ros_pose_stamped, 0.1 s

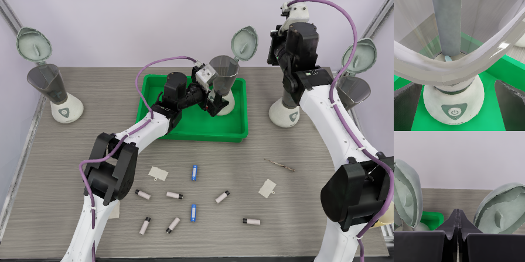R 612 -226 278, 96 2 -28, 2 -100 1, 0. L 585 -75 96, 52 -84 -17, -85 -53 2, 89. Camera -3 7 850, 50 -1 -86, -1 -100 1
right_pose: {position: {x: 0.6116, y: -0.2264, z: 0.2782}, orientation: {x: -0.800, y: -0.009, z: -0.601, w: 0.003}}
right_gripper: {position: 0.0000}
left_pose: {position: {x: 0.5853, y: -0.0751, z: 0.0956}, orientation: {x: 0.670, y: -0.366, z: 0.562, w: 0.319}}
left_gripper: {position: 0.0893}

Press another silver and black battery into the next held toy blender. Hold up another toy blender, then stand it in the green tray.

right_pose: {position: {x: 0.6301, y: -0.2158, z: 0.2757}, orientation: {x: -0.796, y: -0.012, z: -0.605, w: 0.010}}
left_pose: {position: {x: 0.5770, y: -0.0495, z: 0.1179}, orientation: {x: 0.665, y: -0.364, z: 0.571, w: 0.315}}
left_gripper: {position: 0.0894}
